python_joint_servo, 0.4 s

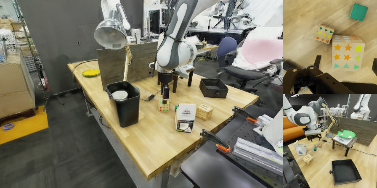R joints 16 29 -5 -135 10 164 -51, 491 80 68, 0 -1 -100, -79 61 0, 88. Camera 28 568 479, 70 -51 -50, -59 -80 -2
arm.servo_j([0.286, 0.509, -0.094, -2.359, 0.169, 2.867, -0.898])
arm.gripper.move(0.088)

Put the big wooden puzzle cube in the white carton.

arm.servo_j([0.264, 0.546, -0.074, -2.351, 0.187, 2.892, -0.945])
